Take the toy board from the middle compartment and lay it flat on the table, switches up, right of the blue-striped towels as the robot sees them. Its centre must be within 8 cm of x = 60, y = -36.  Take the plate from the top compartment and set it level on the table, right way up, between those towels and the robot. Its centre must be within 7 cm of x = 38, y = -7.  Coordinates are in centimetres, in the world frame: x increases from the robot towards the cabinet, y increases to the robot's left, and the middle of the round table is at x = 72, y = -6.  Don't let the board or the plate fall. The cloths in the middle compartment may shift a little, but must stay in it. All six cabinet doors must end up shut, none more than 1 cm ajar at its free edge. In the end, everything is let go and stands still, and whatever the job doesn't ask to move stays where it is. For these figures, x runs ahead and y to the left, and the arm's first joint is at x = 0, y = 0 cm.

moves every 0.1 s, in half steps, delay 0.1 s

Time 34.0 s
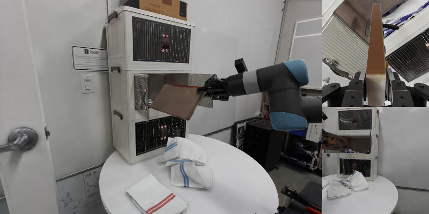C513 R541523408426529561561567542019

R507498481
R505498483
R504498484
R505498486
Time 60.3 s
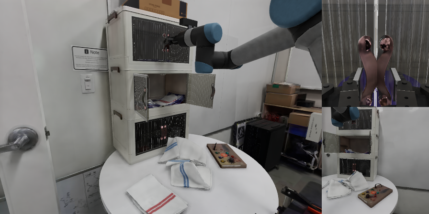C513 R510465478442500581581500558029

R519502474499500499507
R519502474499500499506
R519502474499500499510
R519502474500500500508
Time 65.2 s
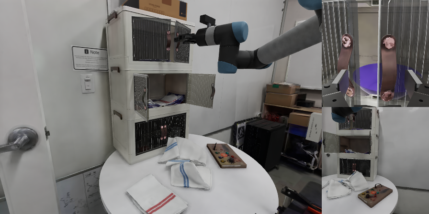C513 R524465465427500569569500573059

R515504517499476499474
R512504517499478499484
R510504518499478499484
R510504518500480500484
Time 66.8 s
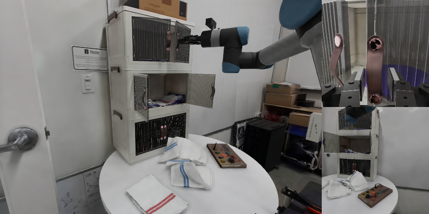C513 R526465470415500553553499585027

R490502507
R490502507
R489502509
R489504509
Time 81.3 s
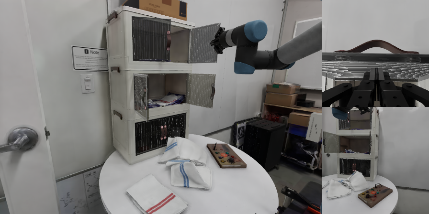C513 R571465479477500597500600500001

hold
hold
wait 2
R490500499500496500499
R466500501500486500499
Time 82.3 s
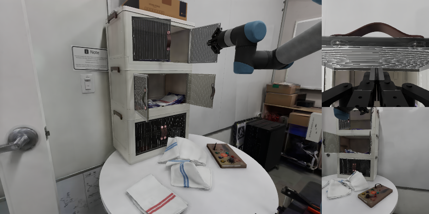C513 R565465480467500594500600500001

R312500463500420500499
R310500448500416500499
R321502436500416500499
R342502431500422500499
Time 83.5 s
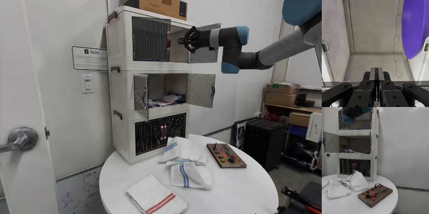C513 R524465467416500554500600500001

R496500499
hold
hold
hold
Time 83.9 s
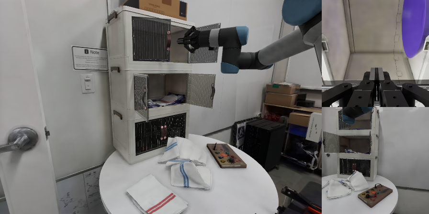C513 R524465467416500554500600500001

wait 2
R492500506
R482500513
R471500519
R464500524
R461500527
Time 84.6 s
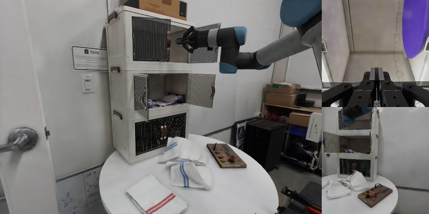C513 R522465468416500554500600500001

R468500522
R465500519
R464500515
R459500514
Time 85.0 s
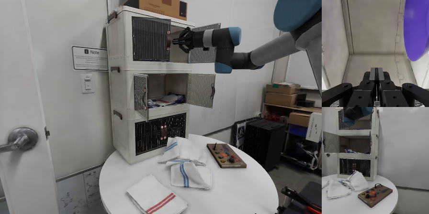C513 R517465471416500554500600500001

R465500511
R477500495
R488500481
R498502468
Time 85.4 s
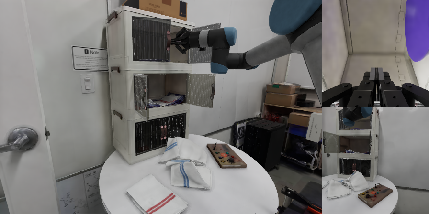C513 R513465472416500554500600500001

R503500459
R503498462
R503498459
R503496456
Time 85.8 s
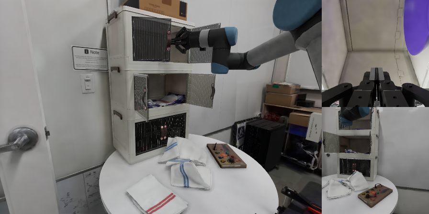C513 R513466468416500554500600500001

R501496452
R501496449
R503496456
R500496456
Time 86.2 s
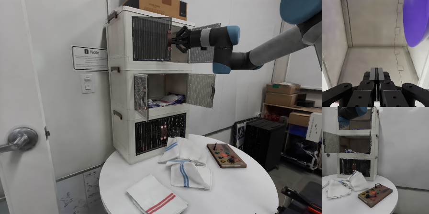C513 R513466463416500554500600500001

R499496455
R497496453
R496496449
R497496456
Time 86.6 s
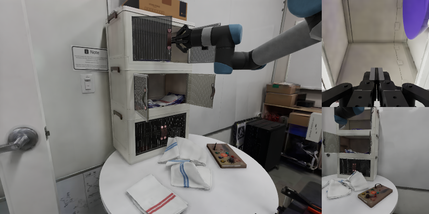C513 R513466458416500554500600500001

R494496456
R493496455
R490496452
R489496451
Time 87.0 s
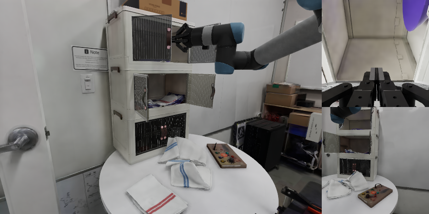C513 R512465453416500554500600500001

R487498449
R487498449
R489498456
R487496458
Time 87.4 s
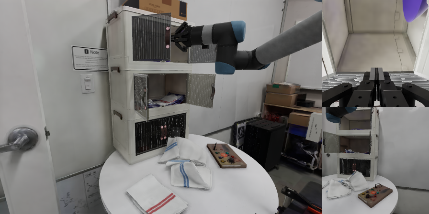C513 R511465448416500554500600500001

R485496458
R482496455
R480496454
R479498453
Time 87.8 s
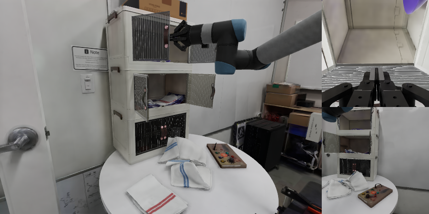C513 R509465443416500554500600500001

R479498453
R479498453
R482498461
R480496462
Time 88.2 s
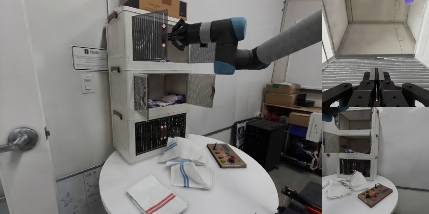C513 R506465438416500554500600500001

R478496462
R475496463
R472498460
R469498460
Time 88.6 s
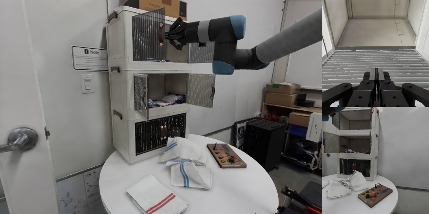C513 R503465434416500554500600500001

R469498460
R471498461
R476498467
R476498470501500499519
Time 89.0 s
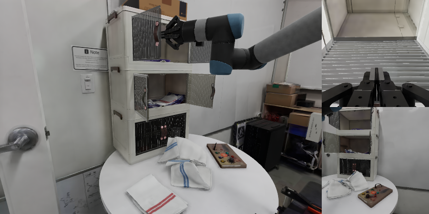C513 R499465429416500554500600500001

R478496474501500499519
R478496477500500500519
R480498478500500500519
R480498481500500500509
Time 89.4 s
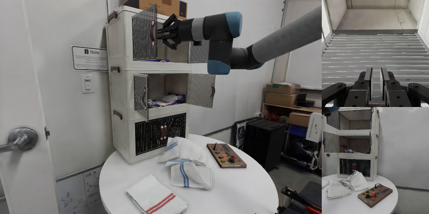C513 R496465427416500554500600500016

R481498482
R483498484
R484498485
R487498485
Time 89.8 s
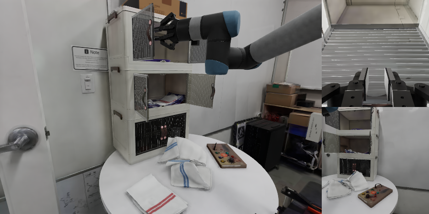C513 R494465425416500554500600500020

R488498486
R490498488
R491498489
R493498490
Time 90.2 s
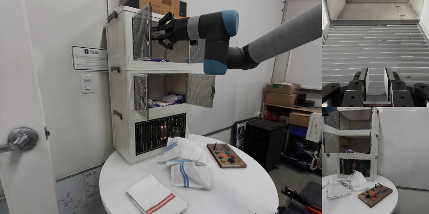C513 R492465423416500554500600500020

R493498490
R493498493
R493498493
R493498493
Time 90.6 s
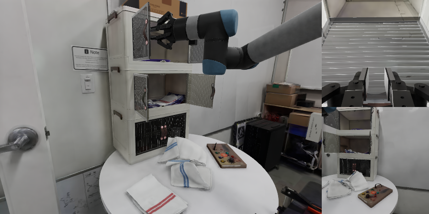C513 R491465422416500554500600500020

R494498495
R494498495
R494498495
R494498495
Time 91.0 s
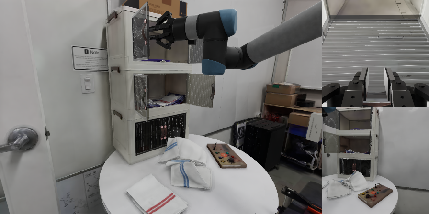C513 R490465422416500554500600500020

R494498495
R494498495
R494498495
R496498496
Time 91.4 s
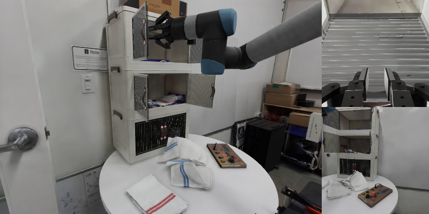C513 R489465421416500554500600500020

hold
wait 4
R500500506497502500500
R495500523492504500500
R490500548482506502500
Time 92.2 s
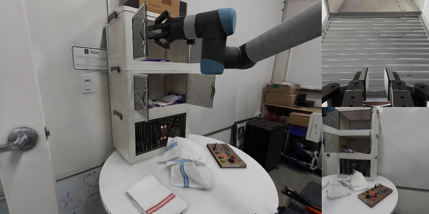C513 R489465421416500554500600499020

R483500580469510501500
R476502610456514503500
R474506635445520503500
R473510654435524505500
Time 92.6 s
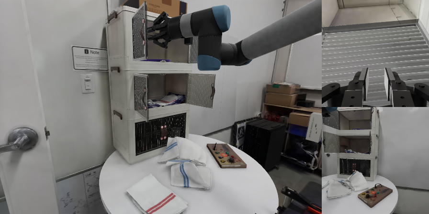C513 R487465429418506557499599488020

R475516666428530504500
R478524669422534504500
R482530667419538504500
R489536660419542504500
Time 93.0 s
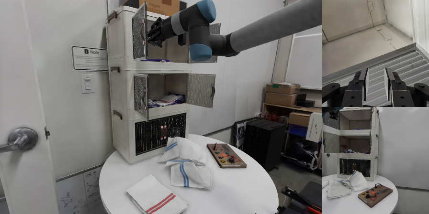C513 R484466448424522562495592461020

R496542647421544502500
R505544631424546499500
R512546613429546499500
R518546594435544499500
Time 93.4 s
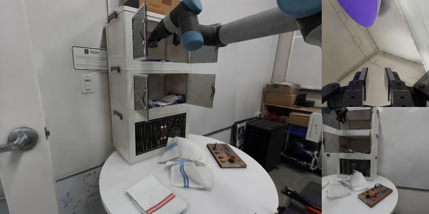C513 R482470467435542563484574435020

R521544574442542497500
R522542559450536497500
R520536543462530497500
R516528529472522498500
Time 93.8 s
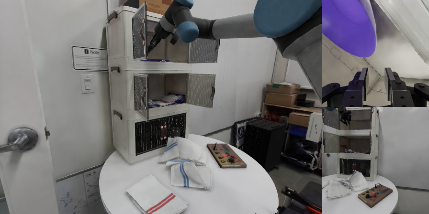C513 R484475476447559561473556422020

R512518519482514499500
R507512513490508499500
R506508508494506500500
R504506507
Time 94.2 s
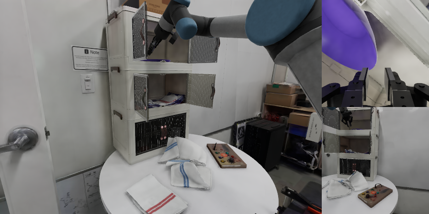C513 R486478479451564559467549419020

R503504506
R503504503
R503502503
hold
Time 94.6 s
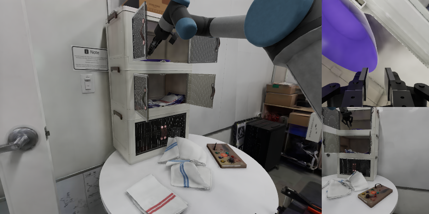C513 R486478479452565559466548419020

hold
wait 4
R495510506
R490516510
R488522516
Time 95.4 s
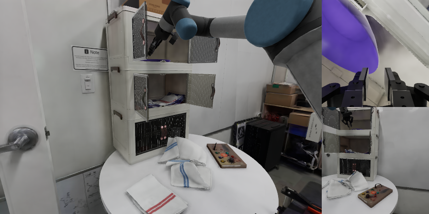C513 R486478480452565559466548419020

R485524519
R485524519
R484522517
R485520516
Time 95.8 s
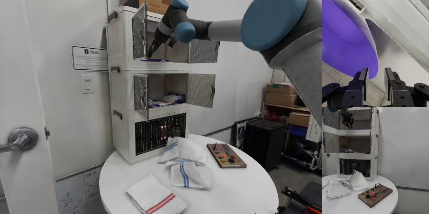C513 R485482482452565559466548419020

R485518513
R488514510
R489510509
R489510509
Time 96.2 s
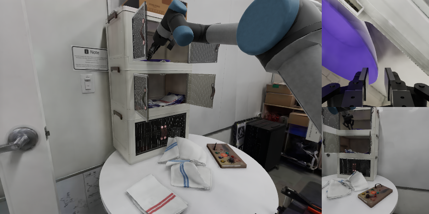C513 R484484484452565559466548419020

R487508507
R487508507
R487506507
R489506506
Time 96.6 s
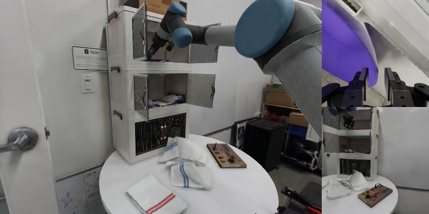C513 R483486485452565559466548419020

R489504506
R490504505
R490504505
R492504503
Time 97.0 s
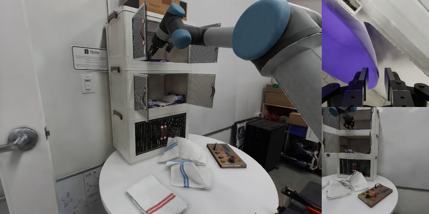C513 R482487486452565559466548419020

R493502502
R493502502
R493502502
R492502503
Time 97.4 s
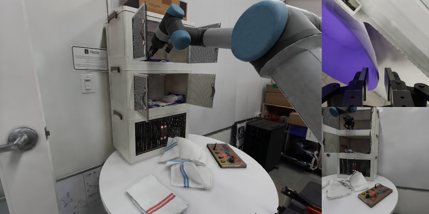C513 R482487487452565559466548419020

R492502503
R492502503
R492504503
R492504503
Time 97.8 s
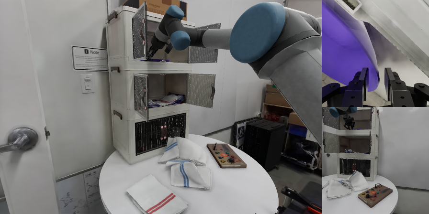C513 R481488487452565559466548419020

R493504502
R493502502
R494500500
R496500499
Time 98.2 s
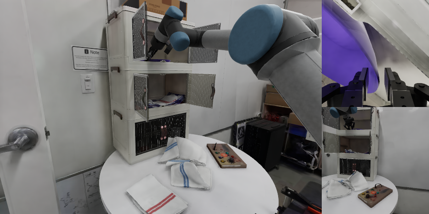C513 R481489488452565559466548419020

R496498499
R496498499
R496498499
hold
hold
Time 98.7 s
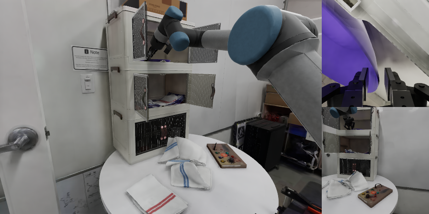C513 R480489488452565559466548419020

hold
R500500500500500500480
R500500500500500500480
R501502499500500500480
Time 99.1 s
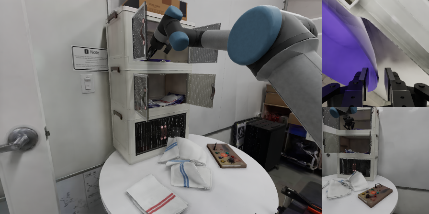C513 R480488488452565559466548419020

R501502499
R501502499500500500491
R500504500499500499492
R500504500499500499492
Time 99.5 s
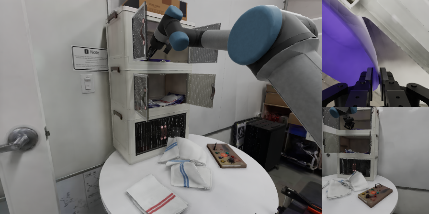C513 R480488488452565559466549420008

R500504500499500499492
R500504500
R500504500
R500504500
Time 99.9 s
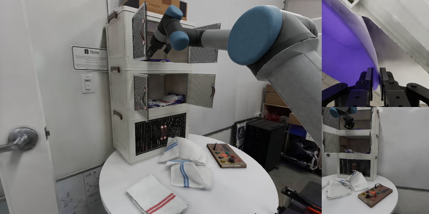C513 R480488488452565559466549419008

R500504500
R501504501
R501504501
R501504501
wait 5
R503484503513500495492
R506464503524500489492
R510446501531500488492
R515430495535500486493
R524422487527498489494
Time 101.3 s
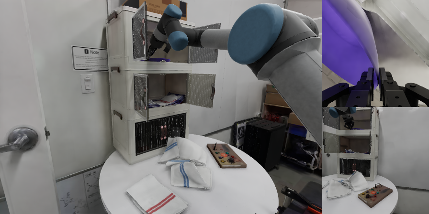C513 R481486488454562564468555423006

R531416479521498492494
R540414466513500495495
R545416458507500498495
R544432453
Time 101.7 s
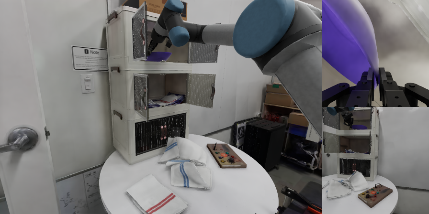C513 R483478486456558569471563428006

R541450453
R535466454
R533476454
R530480454
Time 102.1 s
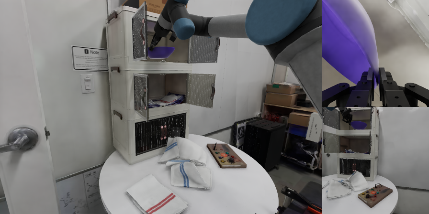C513 R488472481457558569471563428006

R530482454
R530484454
R527484457
R526484458
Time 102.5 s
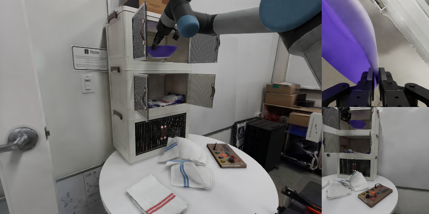C513 R491472475457558569471563428006

R526486458
R527486457
R528486455
R528486455
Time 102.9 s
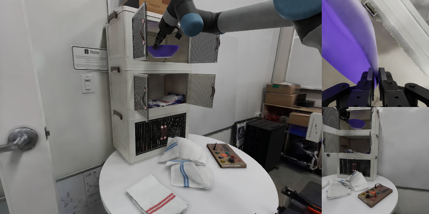C513 R493472470457558569471563428006

R528486455
R527486454
R527486457
R526486455
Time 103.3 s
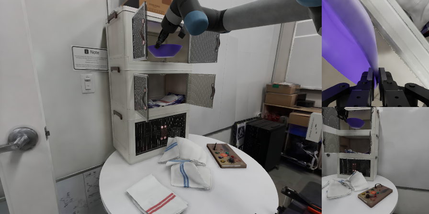C513 R496471465457558569471563428006

R527486457
R527486454
R528486455
R527486454
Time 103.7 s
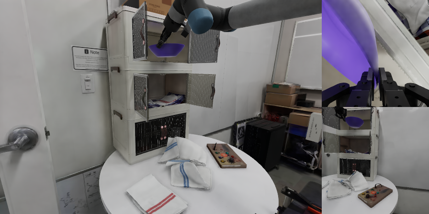C513 R499471460457558569471563428006

R527488454
R527488454
R527488457
R527488457
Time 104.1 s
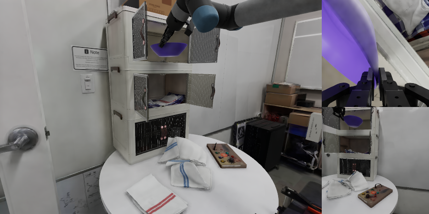C513 R502471455457558569471563428006

R527488457
R528488455
R527488454
R527488454
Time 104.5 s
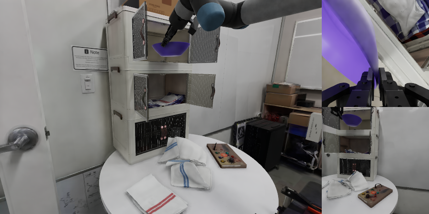C513 R504471450457558569471563428006

R527488454
R527488454
R527488457
R526488458
